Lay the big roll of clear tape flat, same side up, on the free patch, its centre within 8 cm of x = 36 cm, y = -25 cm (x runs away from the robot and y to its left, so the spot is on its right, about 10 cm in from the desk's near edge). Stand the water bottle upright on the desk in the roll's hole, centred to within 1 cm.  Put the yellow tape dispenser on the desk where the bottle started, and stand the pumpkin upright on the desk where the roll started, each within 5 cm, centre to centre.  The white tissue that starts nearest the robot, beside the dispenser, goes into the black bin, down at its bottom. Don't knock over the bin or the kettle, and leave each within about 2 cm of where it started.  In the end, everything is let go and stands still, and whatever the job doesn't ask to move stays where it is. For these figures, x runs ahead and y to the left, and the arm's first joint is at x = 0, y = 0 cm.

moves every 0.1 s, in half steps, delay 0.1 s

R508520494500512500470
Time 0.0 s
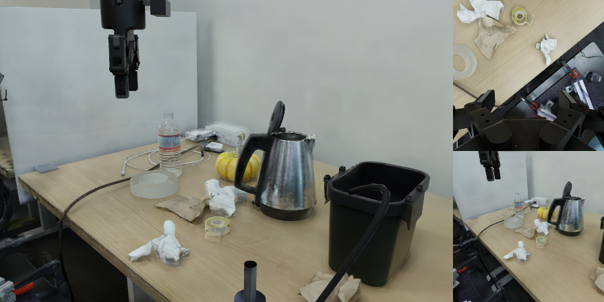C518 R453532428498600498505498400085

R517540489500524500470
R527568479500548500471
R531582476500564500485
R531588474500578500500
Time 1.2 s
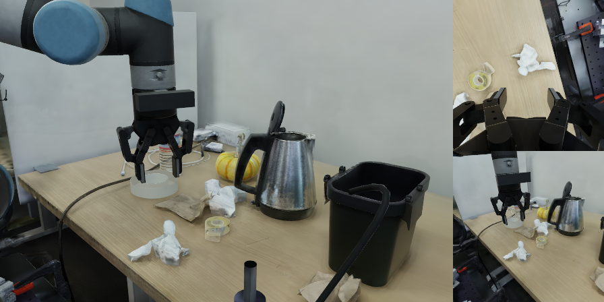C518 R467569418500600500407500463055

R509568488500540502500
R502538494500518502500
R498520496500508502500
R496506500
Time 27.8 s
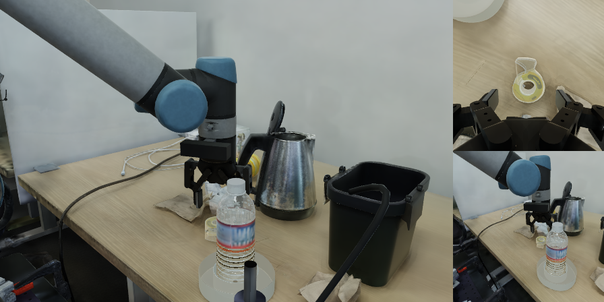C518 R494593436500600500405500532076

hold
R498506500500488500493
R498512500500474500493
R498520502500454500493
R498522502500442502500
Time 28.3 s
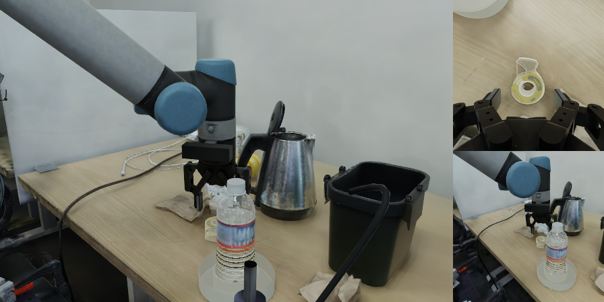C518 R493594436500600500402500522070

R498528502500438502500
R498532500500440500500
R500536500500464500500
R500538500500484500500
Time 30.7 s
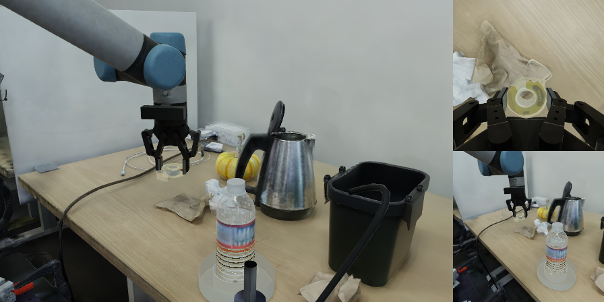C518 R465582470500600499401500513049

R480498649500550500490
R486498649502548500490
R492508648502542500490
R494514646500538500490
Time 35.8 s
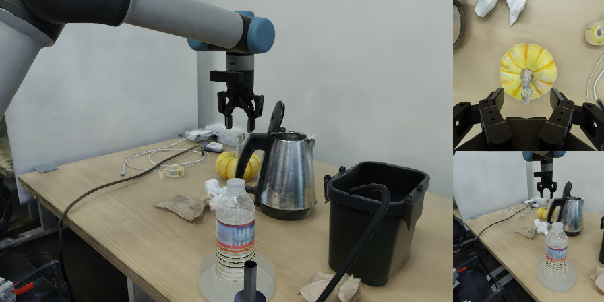C518 R508571516500600500418500557062

R500568500
R498552500
R498528498
R498514498
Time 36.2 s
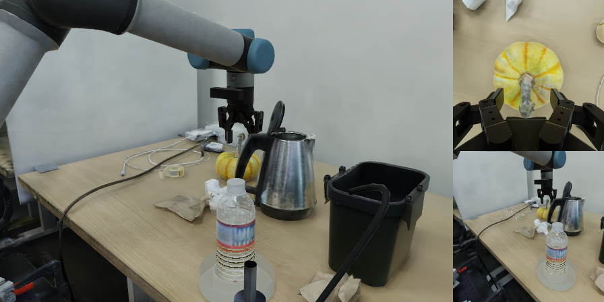C518 R508581516500600500418500557062

R498504498
hold
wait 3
R500494500500500500460
R500490500500500500460
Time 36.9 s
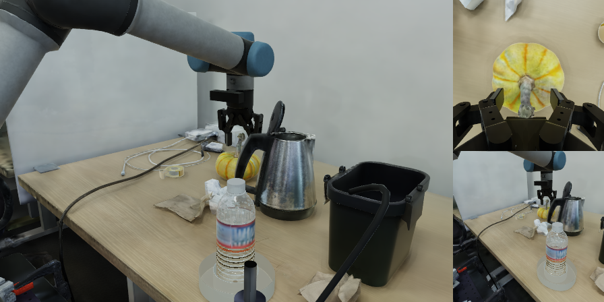C518 R508583516500600500418500557062

R500484500500500500460
R502482500500500500460
R500464500500500500467
R498450500500500500479
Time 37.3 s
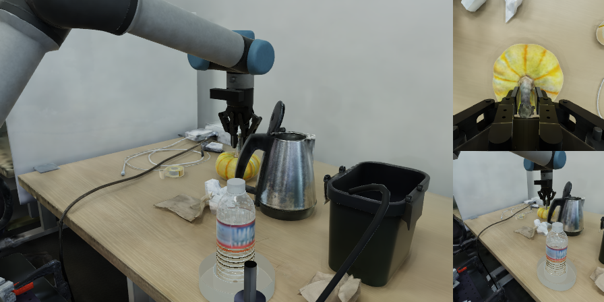C518 R507581515499600499418500557019

R482426493502500498483
R467410488502500498483
R431416472502500498483
R404436461
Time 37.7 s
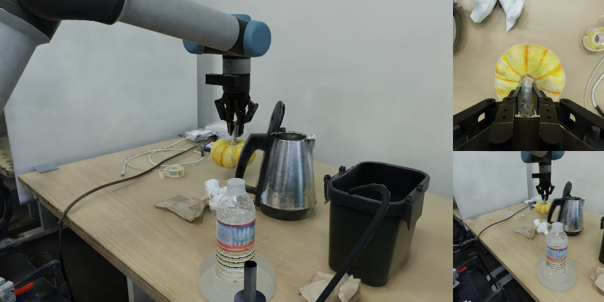C518 R503570514499600499418500557017

R377462447
R369476445
R363488443
R365488443
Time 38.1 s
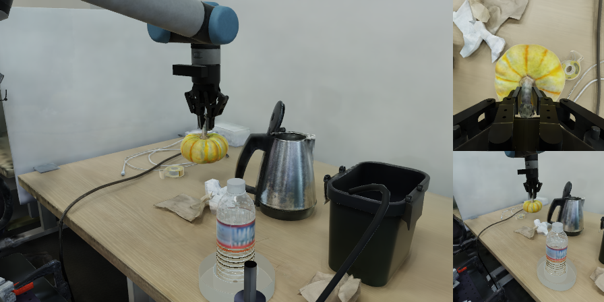C518 R482565504499600499418500557017

R369496445
R375504447
R404528461
R430546470
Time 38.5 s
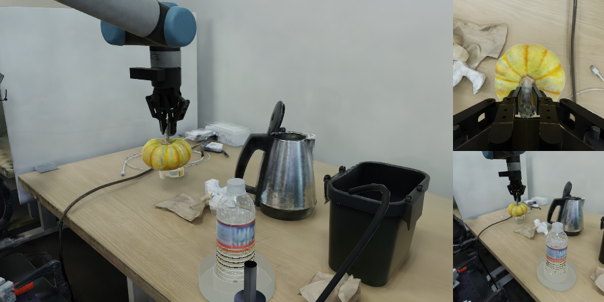C518 R460566495499600499417500557017

R465552486
R480542493
R496520502
R498506502
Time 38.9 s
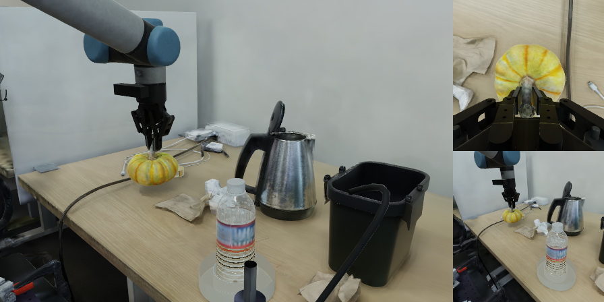C518 R451576491499600500417500557017

hold
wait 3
R500506500
R500516500
R500524500
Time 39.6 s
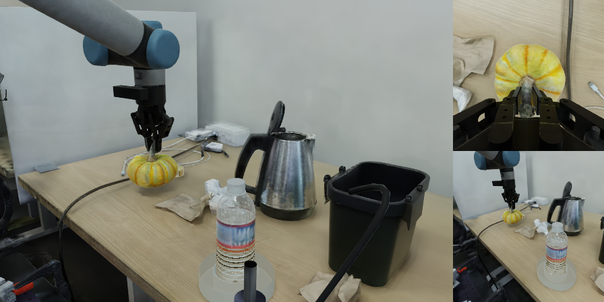C518 R451577491500600500418500557017

R500526500
R500522500
R500518500
R500510498
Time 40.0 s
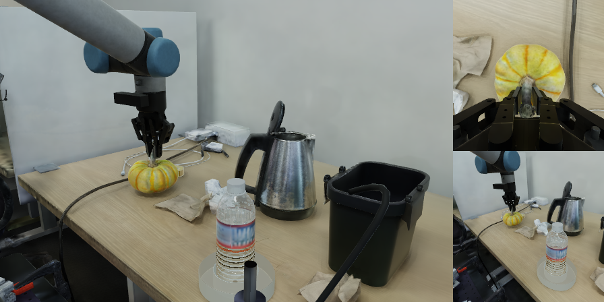C518 R451580491500600500418500557017

R498506498
R498504498
hold
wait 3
R500502500500500500540
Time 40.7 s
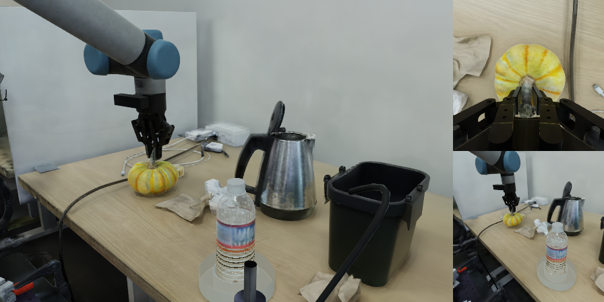C518 R451581491500600500418500557017

R500500500500500500540
R500480500500500500540
R500460498500500500540
R500418500500500500533
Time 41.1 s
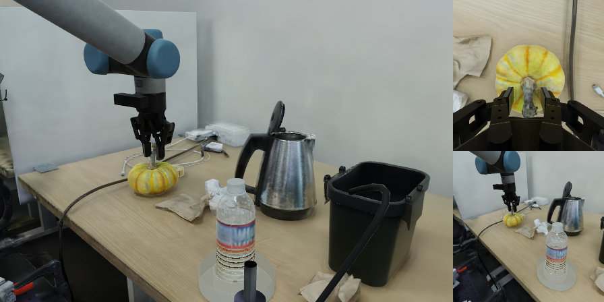C518 R451580491500600500418500557043

R502392500500500500522
R502374502500500498510
R502378502
R500404502
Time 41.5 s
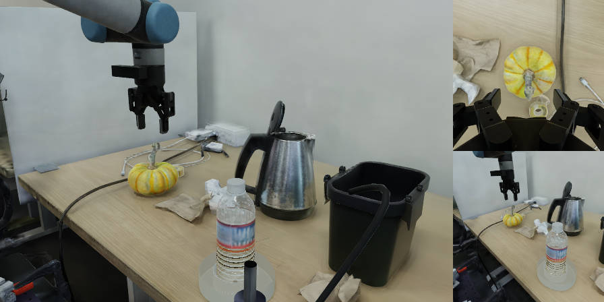C518 R451562491499600499418500557070

R500428500
R500464500
R500480500
R500494500
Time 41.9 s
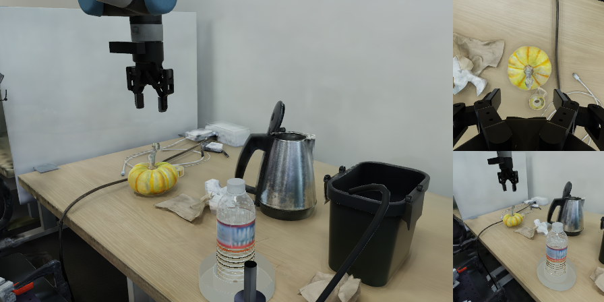C518 R451551491500600499418500557070

R500494500
R500496500
hold
hold
hold
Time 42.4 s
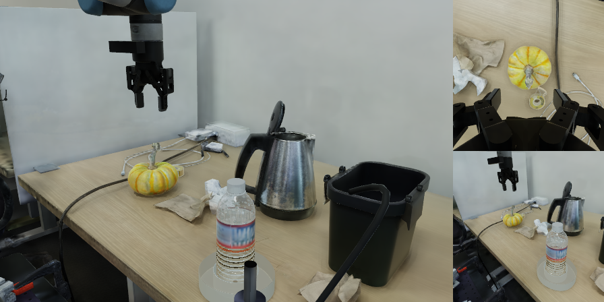C518 R451550491500600500418500557070

hold
hold
hold
hold
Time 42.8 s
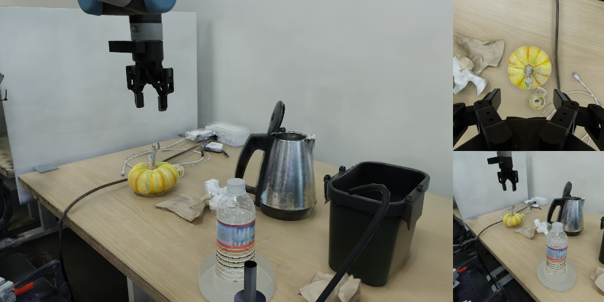C518 R451550491500600500418500557070

hold
hold
hold
hold
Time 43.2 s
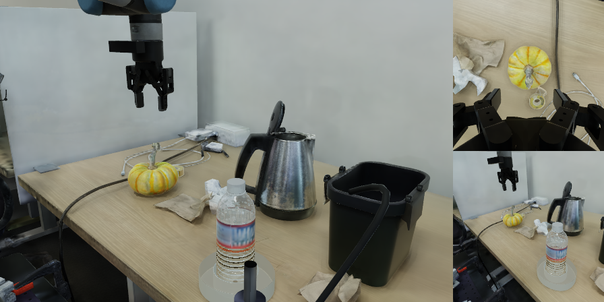C518 R451550491500600500418500557070

hold
hold
hold
hold
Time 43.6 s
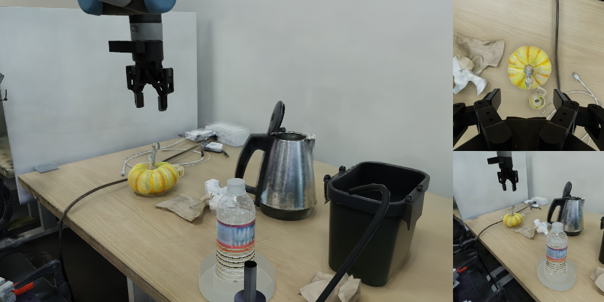C518 R451550491500600500418500557070

done
